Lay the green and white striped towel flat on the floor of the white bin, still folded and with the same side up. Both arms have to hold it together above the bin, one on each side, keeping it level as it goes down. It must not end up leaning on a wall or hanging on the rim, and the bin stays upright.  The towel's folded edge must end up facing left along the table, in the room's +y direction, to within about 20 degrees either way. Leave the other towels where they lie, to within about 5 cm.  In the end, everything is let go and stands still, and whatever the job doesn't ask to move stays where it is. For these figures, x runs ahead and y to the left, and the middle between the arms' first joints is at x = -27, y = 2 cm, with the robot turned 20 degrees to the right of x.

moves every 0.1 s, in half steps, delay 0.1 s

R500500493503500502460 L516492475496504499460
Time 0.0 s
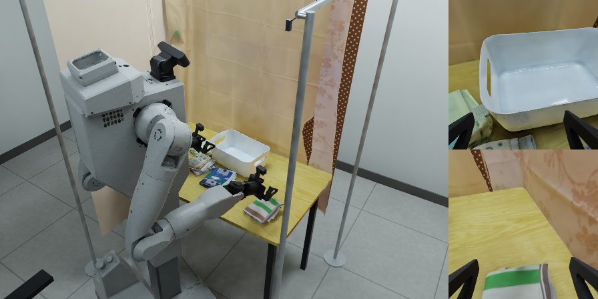C535 R551787591575534557560500420089e420779501 L480792687577537553557499418089e353779591

R503502485505500504460 L531488451491506499460
R502502480506498505460 L540482435487508498460
R504502478505500504480 L539486439486510499481e508504499
R504502481505500504500 L539486442486512502500e509506511
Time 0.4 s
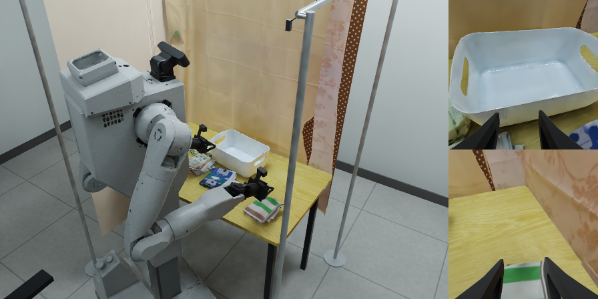C535 R551788589573535559562505421034e419779500 L486789675580541544552491415034e354779590

R503502482506500505500 L539486447486512505500
R504502481506500505500 L541486451485514507500
R504504481506498505500e503496482 L547488445483516507500
R505504484506498505500e503496482 L542490456486514505500
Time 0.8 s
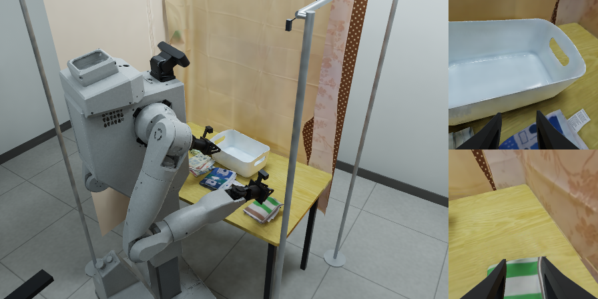C535 R551788586570534562563511423034e419778498 L494788663581550530543484411034e358781593

R504506481505500504500 L543490457485514507500e530516534
R505508479506500505500 L545498451482518511500e537520544
R503508485506500505500 L536496467490516507500
R505512484506500505500 L537498473491514509500
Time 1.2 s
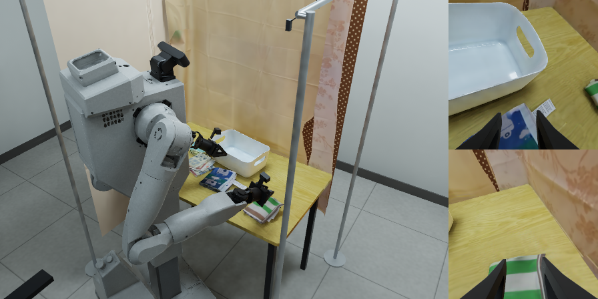C535 R551788583568534565564515424034e419777496 L502786653582556514532476409034e363784601

R504512481508498506500 L542506456484518515500
R505512484504500505500 L532508466491518513500e488504677
R505514484504502505500 L535508476491518516500e508496696
R503512485508500506500 L544514460488524521500e535488708
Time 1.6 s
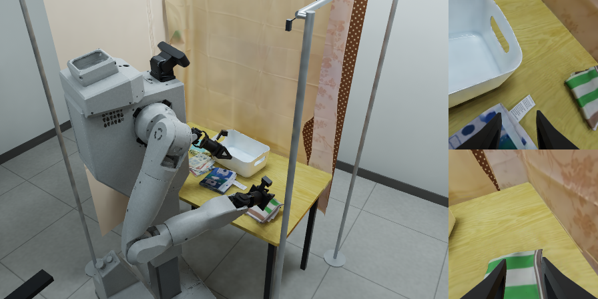C535 R551789581566533567564521426034e418777495 L507787647579562503527469409034e365785620

R502510487505500504500 L536512467490520517500e533484672
R505514484502500504500 L542514466489520519500e553478662
R503514485505500506500 L549516466488522521500e574474650
R504512488505500506500 L541512478491516516500e564476613
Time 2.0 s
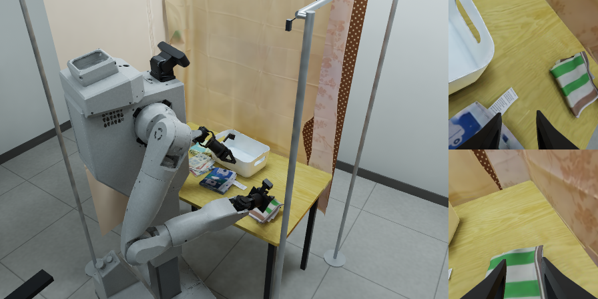C535 R551791580564533570565527429034e418777494 L513790637571569486518463409034e371783644

R506514485505500504500 L549514466489516515500e574482586
R503514490506500505500 L554516460489514515500e582486564
R505516486505500506500 L552516466491510513500
R505514486504500505500 L551514460489504509500
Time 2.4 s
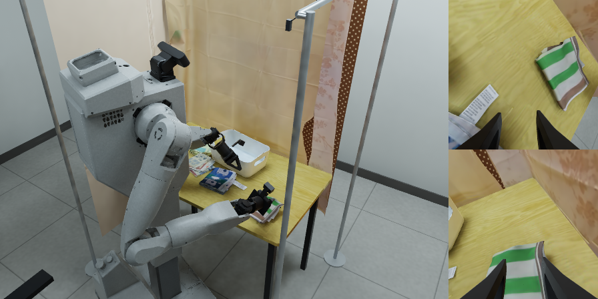C535 R551793578562532572564531430034e418776494 L520794628561575472513457411034e382781656

R505516489505500504500 L548520454488498506500e558500502
R504516491506500505500 L545528438487498508500e554498507
R504520488503498510500 L542528446490490503500
R504520488499496514500 L547522465494476495500
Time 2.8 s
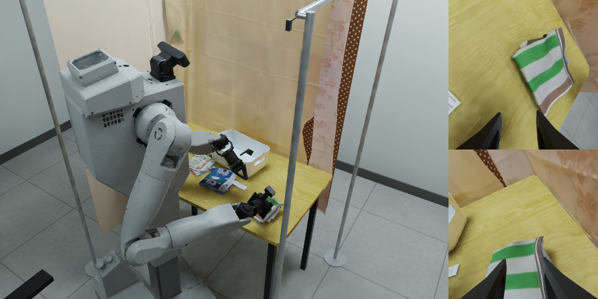C535 R551796576559532574564536433034e419776493 L528799618558575468517451415034e391781655

R505516489499496512500 L535520449491480496500e520508475
R507518490494494515500 L519530437492478497500e507510470
R506522492491488523500 L517530456497470493500
R511510495495492514500 L520512490499476494500
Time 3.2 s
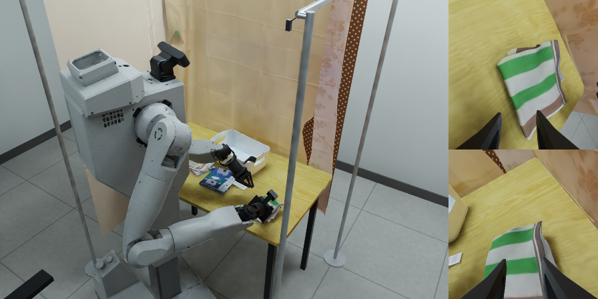C535 R549801575549543576563543435034e422777490 L534803610567571477530446421034e394783649

R515510493491494509500 L509516467496480495500
R506518495488492513500 L511518468500474493500
R505518496491494513500e540496469 L508516476501478496500
R512512494491494509500e546494464 L501514464498484496500e487514429
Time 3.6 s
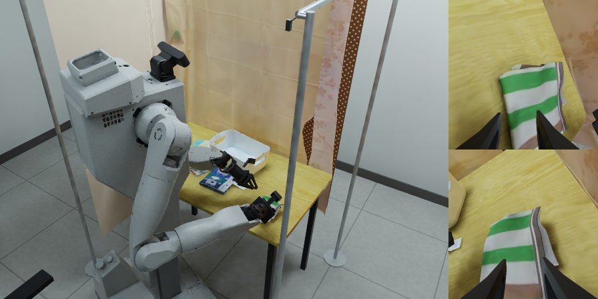C535 R550804574540552575563545436034e429777486 L535806604572568486538444427034e392786639

R510516493489494509500 L506510477500480493500e487514426
R506518495487494511500 L506512477499478494500
R508508499494498505500e536494474 L502512474498488499500
R507508500494498505500e539490467 L502508484500488497500
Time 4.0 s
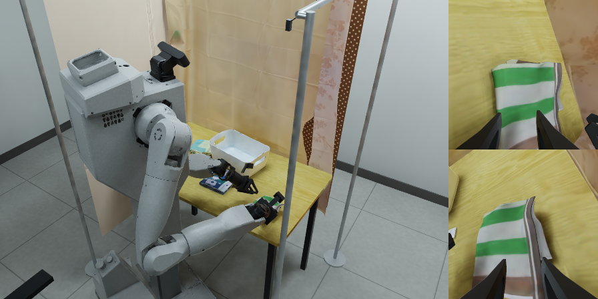C535 R550806574534559573562544436034e437776481 L535808600576565495544443431034e390788629

R509512494491494506500 L504506491501484496500e493504448
R511510491492498504500e526494484 L504506495501488498500e499502474
R511502495e512498494 L499506484e507500507
R507504500498498503500 L503504490501494498500
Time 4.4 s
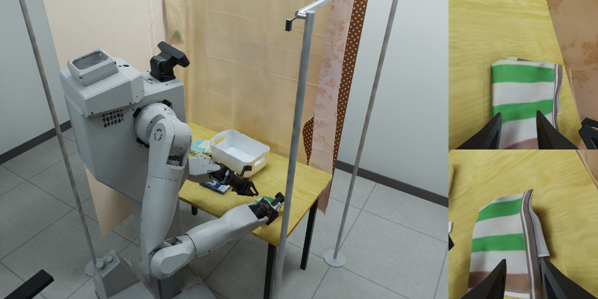C535 R551809572531563571563543435034e442774476 L535809596577564499548441434034e389788624

R504504501e515498493 L508500513505492496500e509500509
R507506500496498505500 L506504502504490498500
R510504497e519494487 L505504496501492498500e508500506
R510504497e524490480 L505504494501494498500
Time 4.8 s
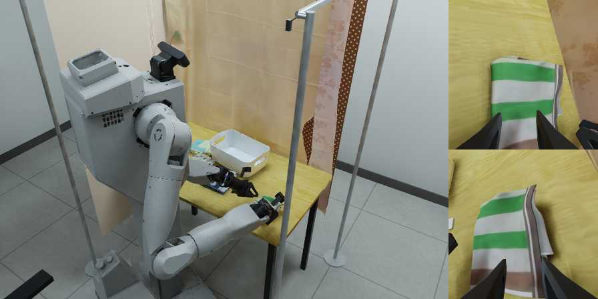C535 R550810573526566571562544436034e444774475 L536810598578562506551442436034e390788626

R507502497 L505498496
R508502496 L504500508e501500488
R506504495 L505500506e501500488
R505502496 L504502505
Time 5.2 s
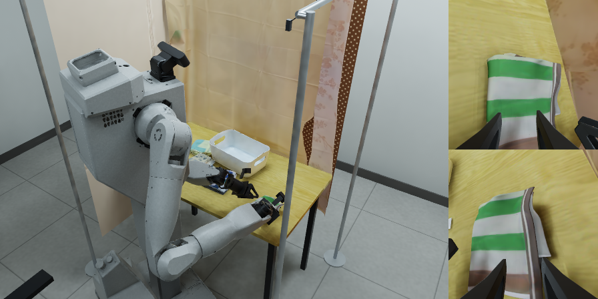C535 R550809573526566571563544436034e447772473 L536809599579562507551442436034e391788626

R505502496
R505502496
R503502500
hold
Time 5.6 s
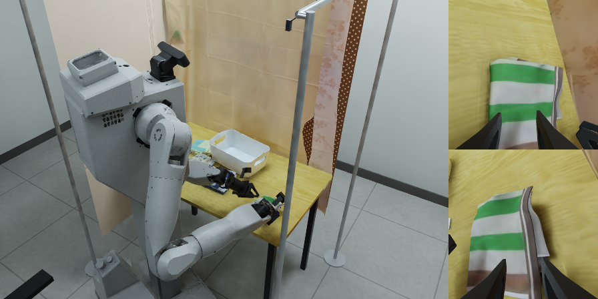C535 R550810573527566570563544436034e448773473 L537809598578562507551442437035e391788625

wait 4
R517514510499496502500 L511514513500498500500
R529526518 L519528521500496500500
R533522519498496499500e562492486 L519528521e510502483
R523514512e554482473 L514522518500496500500e506502482
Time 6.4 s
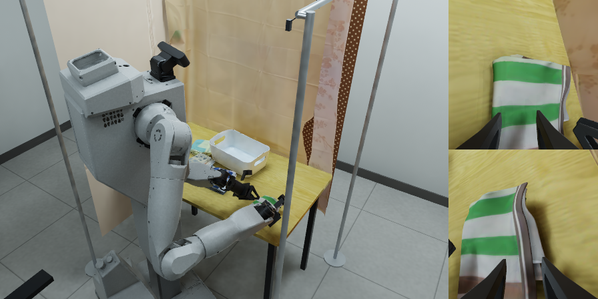C535 R554815576525566571562545436034e451773473 L538815601578563508553443437035e392788624

R514516501 L510520507
R510520497 L504524495
R504520501500498500500e525488483 L500524500
R502508504e529482477 L500512503
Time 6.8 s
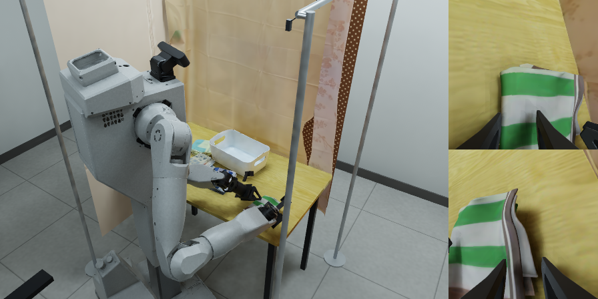C535 R555818577525566571563545437034e458771470 L540818602578562509553443438035e392788623

R505506496 L500510500
R510506493 L500512500
R504512498 L500516500
R500508500e518488486 L500510500e502500511
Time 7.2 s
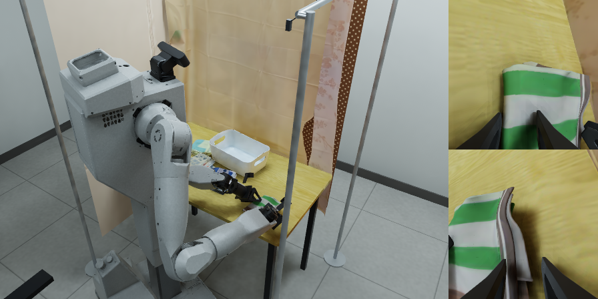C535 R556820576525566571564544437034e461769467 L540820602578562509553442438035e392788623

R500508503e523486482 L500510500
R501506498 L498510499
R504506495 L498508503
R505502496 L498508503
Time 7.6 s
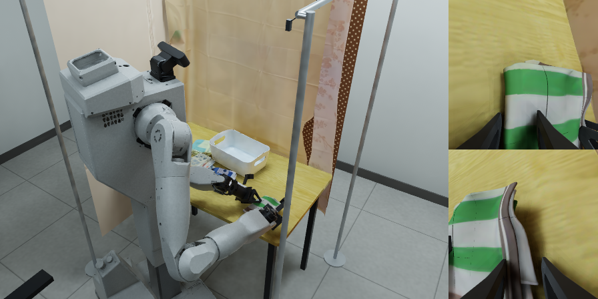C535 R555821577524566571565544438035e463767465 L541821601579561508552442438035e393788624

R502502497 L498508503
R502502497 L498506503
R502502497 L498506503
L498506503
L498506503
L498506503
L498504503
L498504503
L498504503
hold
R500502500500500500465 L499502502500498500465
R500502500500500500465 L499500502500498500465
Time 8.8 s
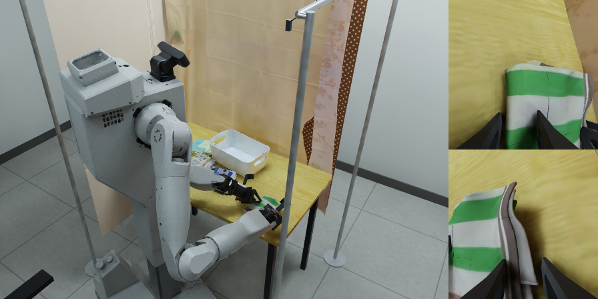C535 R555820577524565572565545438022e463767466 L541821602579561509552441438020e393788624

R501504496496500499478 L498500499500500500479
R500502497497500500478 L497504498500500503491
R500502497497500500478 L498504499500500500491
L498502499500500500491
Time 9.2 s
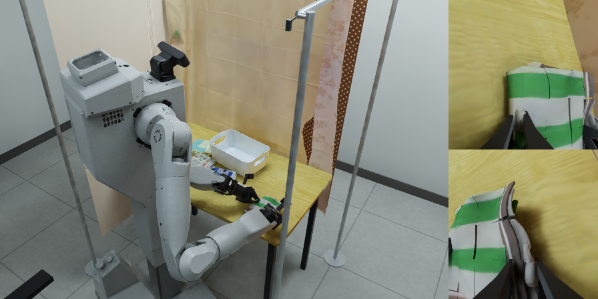C535 R556820577524565572564544438022e463767466 L541821602579561509553442438009e393788624

hold
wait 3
R494470505 L502470497
R494470505e499496494 L502470497e506500505
R493446513506500499490 L509444494502498497491e511500495
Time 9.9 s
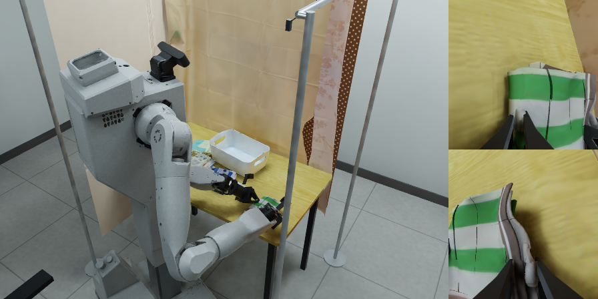C535 R555818576524568569564542436022e463767465 L539820601577563509554443438009e393788624

R495456514508500499490 L515448496502498494491
R499468512507500497490e504494491 L516458495500500493491
R500486510506500499490e507494493 L516470495499500492491
R501488508506500499490 L512476497497500493491
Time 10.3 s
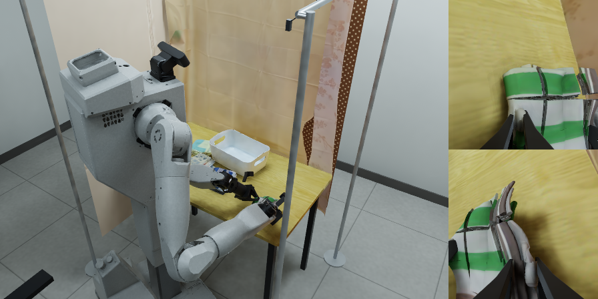C535 R555815577525568569564542436022e463767465 L540817601577563511555444438009e393788623

R499486512507498500490 L512478497497502493491
R499486512507500500490 L512476497497502493491
R500488510 L508482499
R501492506 L507488497
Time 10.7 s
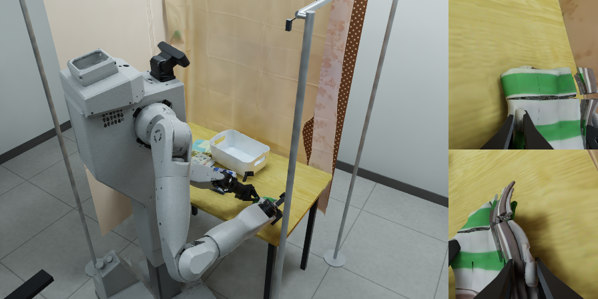C535 R555814577525567570564543436022e463766464 L540816601578562510554443438009e393788623

R499496504 L504492498
L503496500
hold
hold
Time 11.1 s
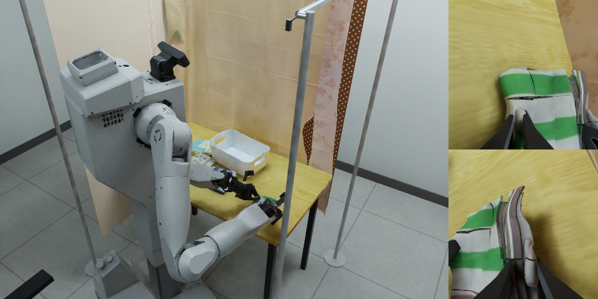C535 R555814577525566571564543437022e463766464 L540815601578562510553442438009e393788623

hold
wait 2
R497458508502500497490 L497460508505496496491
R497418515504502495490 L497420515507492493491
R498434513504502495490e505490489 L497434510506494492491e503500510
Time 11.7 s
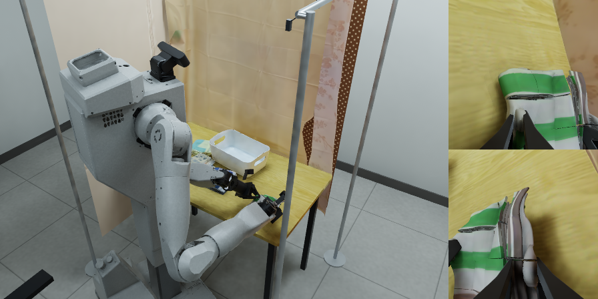C535 R555806579527565571564543437013e463766464 L540808602579560513554443438006e393788624

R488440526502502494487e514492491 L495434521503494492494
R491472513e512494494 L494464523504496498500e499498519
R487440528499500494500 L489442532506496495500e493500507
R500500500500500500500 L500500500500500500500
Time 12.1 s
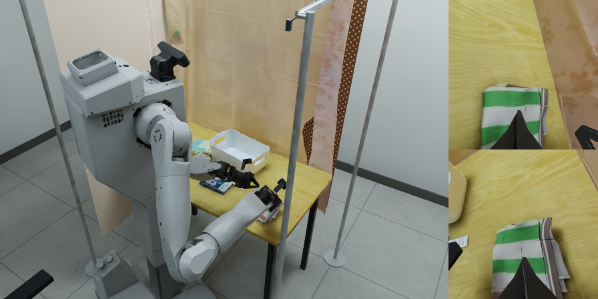C535 R553797582530564571565541436000e464765463 L540797605581556517553442438000e393788625

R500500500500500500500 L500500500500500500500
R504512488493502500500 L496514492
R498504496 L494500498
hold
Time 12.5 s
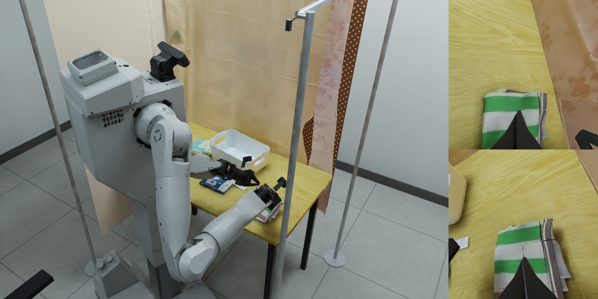C535 R553796583530564571565541436000e464766464 L540796606581556517553442439000e394788625

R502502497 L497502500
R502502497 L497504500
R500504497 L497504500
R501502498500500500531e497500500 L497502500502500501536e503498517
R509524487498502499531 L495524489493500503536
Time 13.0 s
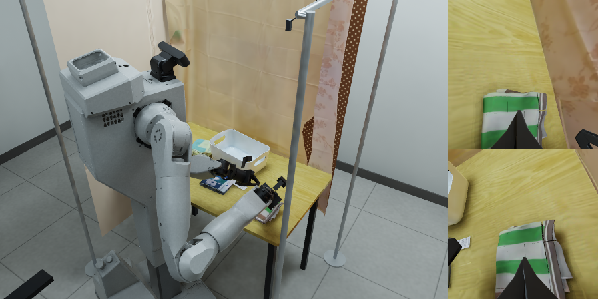C535 R553796583530564571565541436006e464765463 L540797606581556517553442438008e393788625

R518544476498502499524 L495546479483500503527
R515540476497502500505e516478475 L498534486489498502508e493500493
R506542482e522476474 L494542488490498503500e489502485
R499520494e513484485 L497524493493498500500e496500505
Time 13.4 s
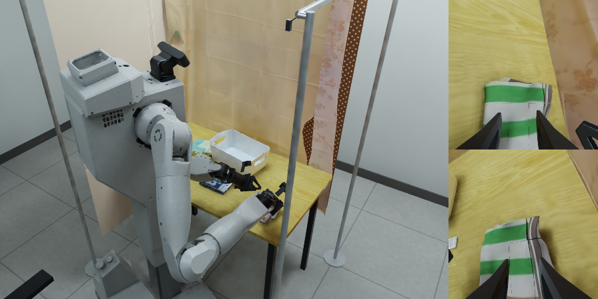C535 R556802580531564571565540435029e465764461 L539803603581558513553438442035e392788625

R506530492498502499500 L497534490489498502500
R503542492 L496546495492500504500
R502552494 L500552497
R501546496e510496497 L497548500e493500490
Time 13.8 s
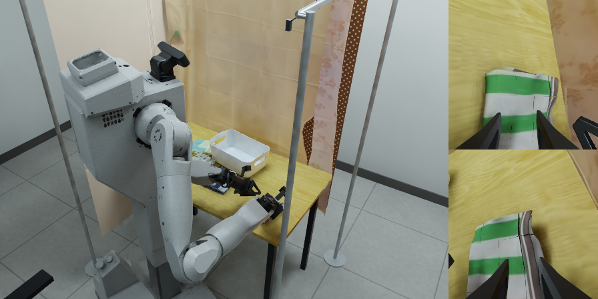C535 R556810578532564570565539434029e467762460 L539810601580559509554436446035e391788625

R502538497e511496498 L497542500e491500489
R504520498 L497528498
R506514499 L501520496
R506514502 L502516497
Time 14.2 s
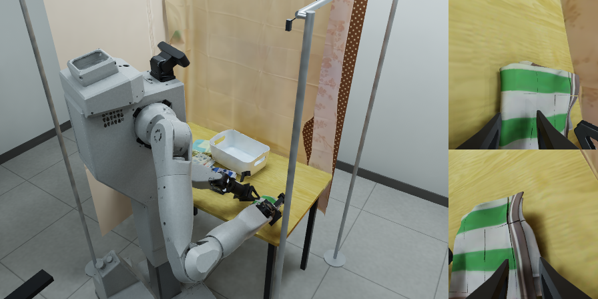C535 R556816578532564570564540434029e467762460 L539817602579560510555436446035e390788624

R504510501e502502504 L501510498e504498515
R501512498 L498514499
R502508501 L500510500
R500512500 L502512504
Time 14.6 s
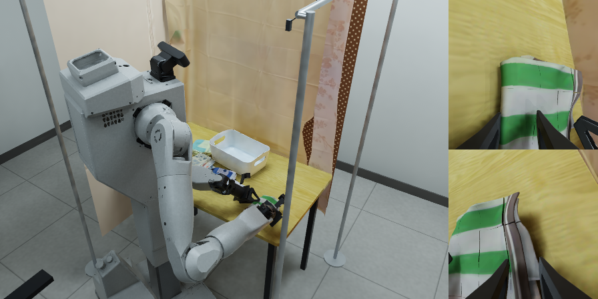C535 R556818578532564570564540434029e468762460 L538819601579560509555436446035e390788625

R502512501 L500514503
R503514500 L500516503e495502486
R503514500 L500514503e496502485
R502508501 L497512500
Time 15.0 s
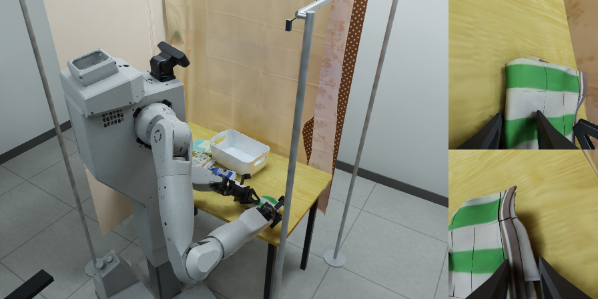C535 R556820578532564570564540434029e468763461 L539821603580559511554436446035e390788625

L497506493
L500502493
L500502493
L499502494
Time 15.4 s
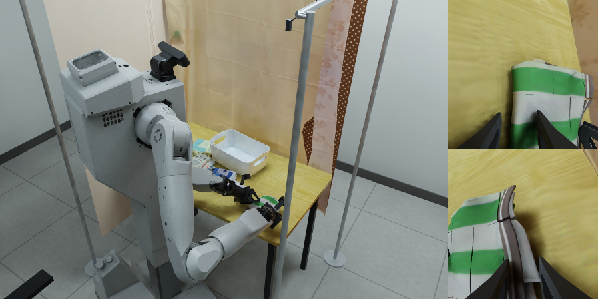C535 R556820578532564570564540435029e468763461 L539822603580559510555436446035e390788624

hold
hold
hold
R501502498498500499470 L500500500498498499465
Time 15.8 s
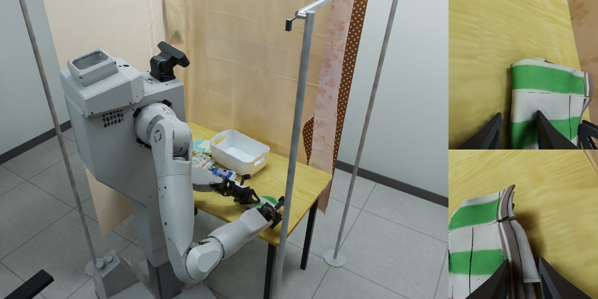C535 R556820578532564570564540435029e468763461 L539822602580559510555436446035e390788623

R501500498498500499470 L500500500498498499465
R497504498499500502483 L501500498498500499479
R493504500500498503491 L499504502499500502492
R494504498499500502491 L498504503499500502492
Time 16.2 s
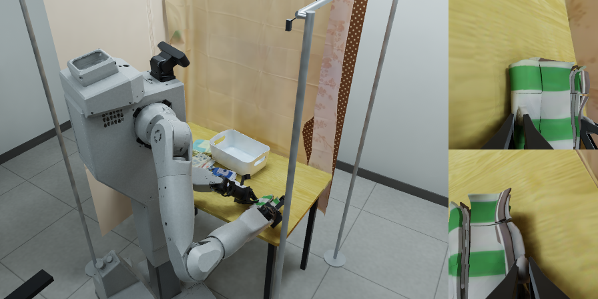C535 R558820579533563570565539434009e468763461 L539821602580559510554435447009e390788623

R496504499499500502491 L499502502502500501492
R496502499
hold
hold
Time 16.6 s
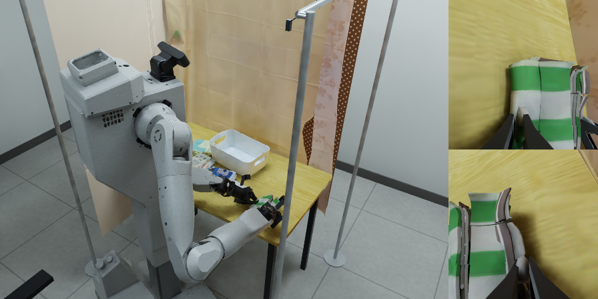C535 R557820579533564570565539434009e468763461 L539822602580559510554435447009e390788623

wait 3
Re500500500 Le504498515
R498478503 L503478500
R496456505 L503458500
R497436508502500497491 L504438501501498496492
R503450510506500495491e497496493 L508448499500498493492e504500505
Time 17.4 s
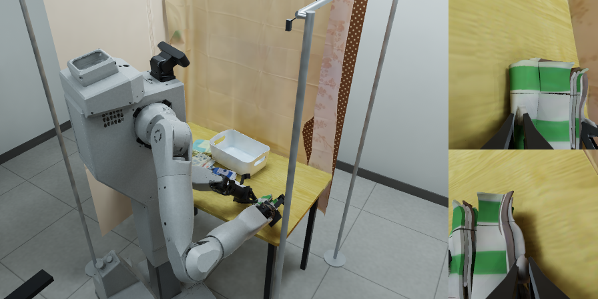C535 R555815579531565569564539434009e467762460 L538818601579561510556437447009e391788625

R505448511506502495491 L509446501503496492492e504500498
R505436514505504494491 L503432512503494492492
R499416522506502492491 L501414516504494491492
R496404536507502490491 L500400527505492489492
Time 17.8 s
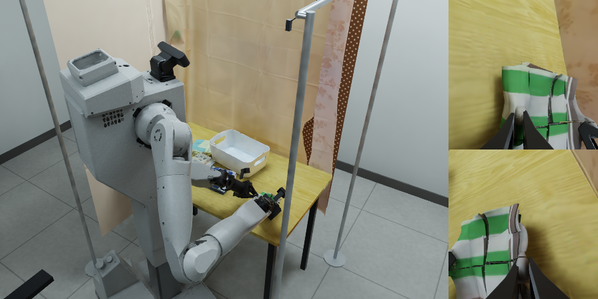C535 R554805581534563570564538434009e466762460 L538807602580558514556437447009e391788625

R494404543505502489491 L498402540505492489492e498500506
R490406562504502488491e528512520 L493406557507492487492
R490406575504502488491e540516529 L486416571507492490492
R491420577505500489491 L482438573506496495492
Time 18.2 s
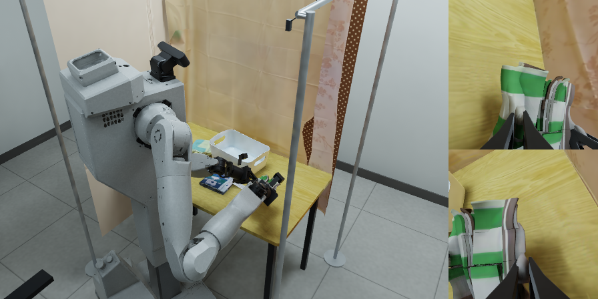C535 R550791590538562568565535432009e468765464 L536790611582554521556436447009e390788626

R497432572505500489491 L483450571505498496492e478500496
R499448563503502492491e542518541 L487458562e480502476
R491458567502500494491e549516541 L484466555500496497492
R495458568500500493491 L482474556
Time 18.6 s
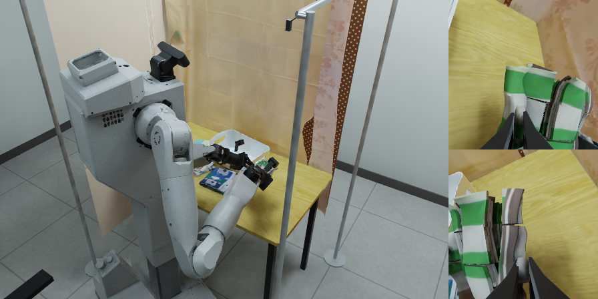C535 R546784603540561568566532432009e474770473 L533784624581553523556438446009e387788627

R500460564501502491491 L485472565503498500492e486500492
R496460574505500494491e543520556 L483474574e483500485
R493468574e549514555 L483478561501500498492
R496472564501500496491 L484482553
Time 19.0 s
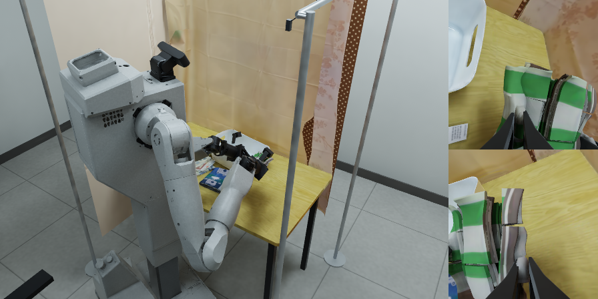C535 R541781616541561568567530432009e479774483 L529781636580555523557439445009e384788627

R506470564500504493491 L482482569e487500498
R495472575502502494491 L484480573504500498492e490500490
R488478575e526516566 L484484560
R494480570e529512563 L483492557
